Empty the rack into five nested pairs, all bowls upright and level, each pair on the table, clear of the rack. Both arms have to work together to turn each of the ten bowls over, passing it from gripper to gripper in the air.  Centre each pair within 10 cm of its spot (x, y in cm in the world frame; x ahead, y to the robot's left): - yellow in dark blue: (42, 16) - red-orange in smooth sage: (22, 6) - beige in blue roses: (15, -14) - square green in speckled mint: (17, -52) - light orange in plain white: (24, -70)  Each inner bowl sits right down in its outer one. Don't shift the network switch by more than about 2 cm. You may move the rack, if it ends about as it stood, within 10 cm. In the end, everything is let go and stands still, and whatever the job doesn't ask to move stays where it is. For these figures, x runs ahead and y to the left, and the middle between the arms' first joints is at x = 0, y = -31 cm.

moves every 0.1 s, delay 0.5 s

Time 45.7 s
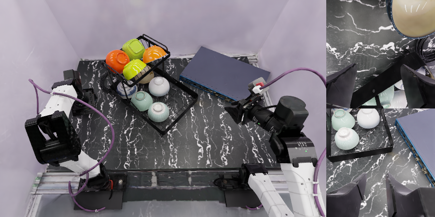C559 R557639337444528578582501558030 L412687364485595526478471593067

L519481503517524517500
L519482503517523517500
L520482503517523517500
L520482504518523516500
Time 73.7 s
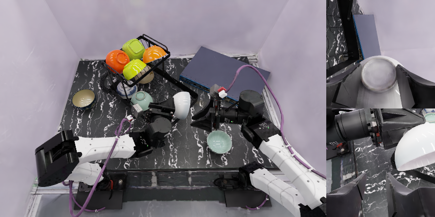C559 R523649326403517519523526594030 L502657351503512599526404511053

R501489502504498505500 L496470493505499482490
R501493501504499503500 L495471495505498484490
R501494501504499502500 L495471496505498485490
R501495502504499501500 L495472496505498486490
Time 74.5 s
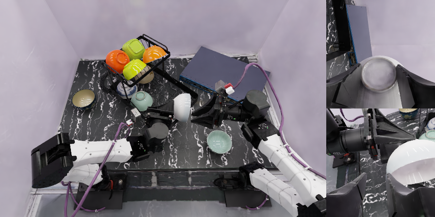C559 R522642326401506516517526595030 L503655346508511599514401509053

L500497500
hold
L502502500
L502503500
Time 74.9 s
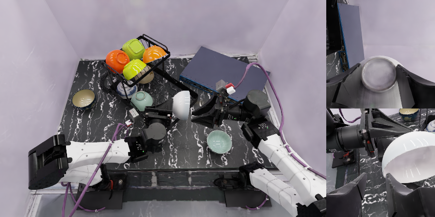C559 R523642326401504515516524596030 L502649346508507599506400506053

L502503500
L502503500
L502503500
L502503500
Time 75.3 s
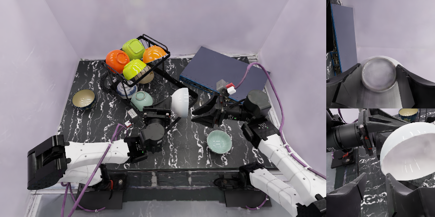C559 R523641326401504515516523596030 L501647346506505600501400505053

L502503500
L502503500
L502503500
L502502500
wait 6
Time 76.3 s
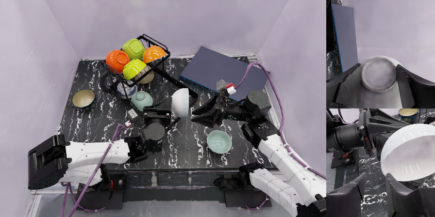C559 R523641326401504515516523596030 L502648346506505600501400505053

hold
R495504504500498502500
R490508508500497503500
R484509510501496505500
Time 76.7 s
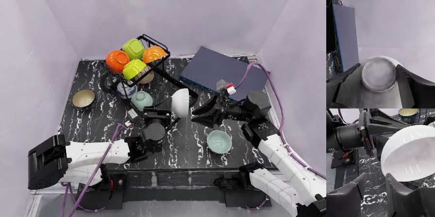C559 R523641326401504515516523596030 L502648346506505600502400505053

R481507508502496506500
R482500504504497505500
R485492502506499505500
R490488502507500504494
R492491504505501503494
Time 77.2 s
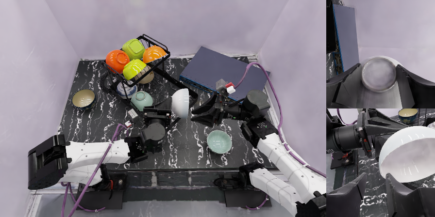C559 R522642328401503515515524596030 L502648346506505600502400505053

R496494505503502502495
R497493504503502502500
R498493503503502502500
R498493503503501502500
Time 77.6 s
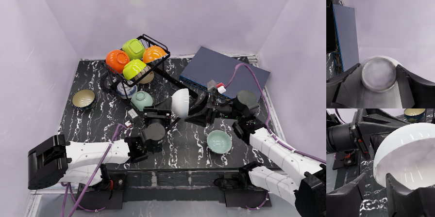C559 R516646329400501510510527596030 L502648346506505600502400505053

R498493502503501502484
R498493502503501502484
R499495502502501501488
R499497501
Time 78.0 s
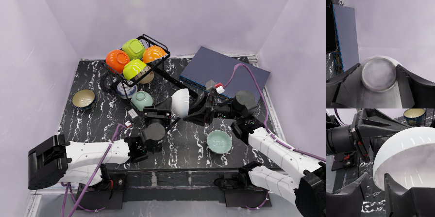C559 R515646329401501510510526596025 L502648346506505600502400505053

R500498501
R500498501
R500498502
R500499502500500500494
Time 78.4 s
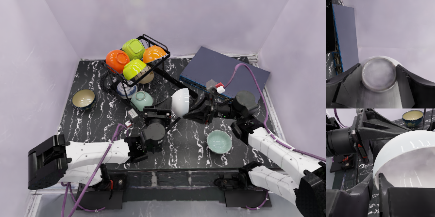C559 R515645329401499511510524597008 L502648346506505600502400505053

R500498501500500500494
R500498502500500500495
R500498501500500500495
R500499501500500500495
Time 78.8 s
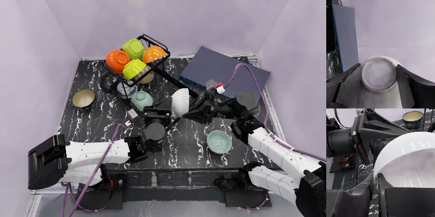C559 R515644329401499511510524597006 L502648346506505600502400505053

hold
hold
hold
hold
hold
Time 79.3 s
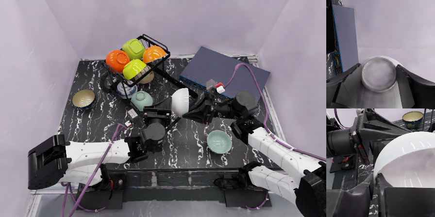C559 R515644329401499511510524597006 L501648346506505600502400505053

hold
L501501500500501500517
L501501500500501500517
L501501500500501500515
L499503500
R501498499 L499503500
R501498499 L499503500
R500498499 L499503500
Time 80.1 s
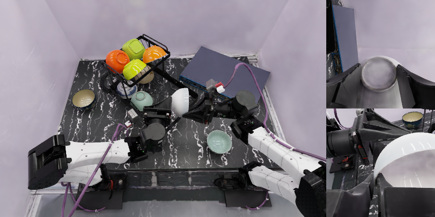C559 R515644330401499511510524596005 L502647346506505600501400505061

R500498498 L499503500
R500498498 L499503500
R504499499 L497502500500500501514
R507499498 L495502500500501501514
R514505500502501495496 L493499506500501504511
R521510502502503489496 L489498512499501508500
R529520503502505482496 L485492523498501514486
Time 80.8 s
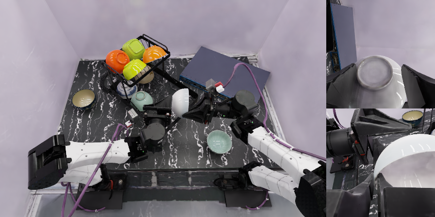C559 R515645330401499511510525596005 L502647346506505600500400505069

R533528504501505476496 L482485531498502518486
R535536502500505474496 L486480536498504521491
R536541498498504473496 L490481536497507524500
R529538495498502477496 L494493527496507523500
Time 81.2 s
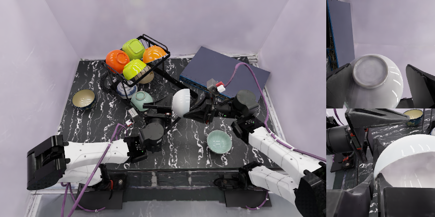C559 R516645330401501512511525596005 L503646346510504599499400504083

R531536493497501477496 L495495526495508524500
R533534494498500477496 L495496528495509525500
R529527495498500480496 L494497526495507522500
R533527495498500479496 L493496529496508522500
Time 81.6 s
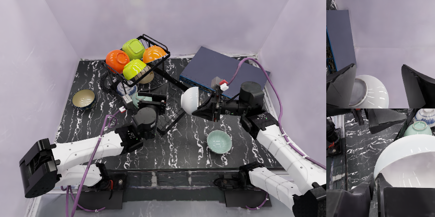C559 R525648334404519520523519595005 L498638356511505599507400504070

R535527493498499478496 L494500529495509524500
R530522494498499482496 L494503526495507521500
R534523493498499480496 L492498529495508521500
R537523491497498479496 L491498529495509522500
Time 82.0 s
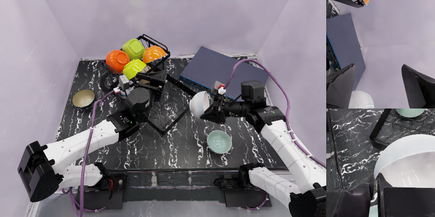C559 R534657334411540523531515594005 L495630365517508598522403504070

R531518492497498483496 L491500526496507519500
R535519492496498481496 L488501527496508520500
R537520490495498480496 L489504527495509521500
R532517491495498483496 L489503525496508518500
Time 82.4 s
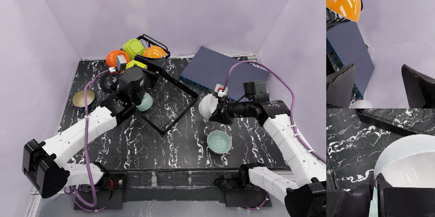C559 R544663334422557525536509593005 L493625374523512597536407504070

R535519490494498482496 L485503528497508519500
R537520488493497480496 L485507526496509520500
R533517489494497483496 L487506524497508518500
R536519488493498481496 L485510526497508518500
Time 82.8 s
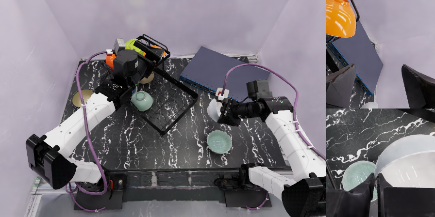C559 R554668334434571525539503592005 L491620382529518594548412502070

R539520486493498480496 L484515525496510518500
R534519486492498483496 L485514523496508516500
R537523484491498482496 L482519525496509517500
R539527481489498481496 L483526524496510518500
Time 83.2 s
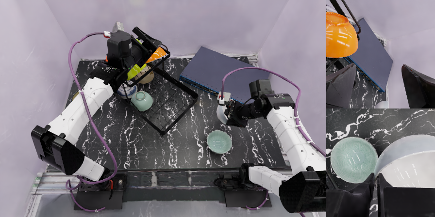C559 R565673333449583523539499592005 L487617391534523591559420498070

R535526480489498483496 L485524521497509516500
R535529478488498483496 L486528520497508515500
R531528479488498484496 L488528516496507514500
R529527480488498485496 L490524515497507512500
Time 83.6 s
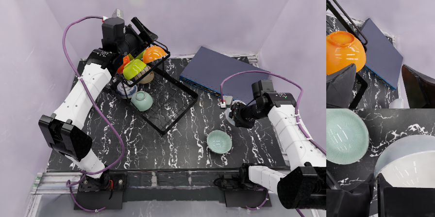C559 R574676333463590522539494592005 L484617399539528588567426494070

R526524482489498487496 L489521514498506511500
R518519485492498491496 L490517509498503509500
R516517485493499492496 L491516508498502508500
R513517485493499493496 L492513507499501507500
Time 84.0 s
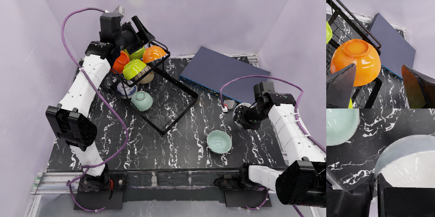C559 R585681331480596518537491592005 L480623406543536583575435489070

R512517485492499494496 L492512508499501506500
R512517485492499494496 L491514509499500506500
R511517485492499495496 L491514510499500506500
R511517484492500495496 L491513509499500505500
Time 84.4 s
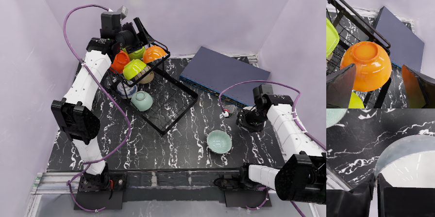C559 R592685330492599513536491593005 L479627409546541579579440485070

R511516483492500495496 L491513509499500505500
R509515484492500496496 L491510508499500505500
R506513484492499497496 L491508507500499504500
R504512485492499498496 L491507506500499504500
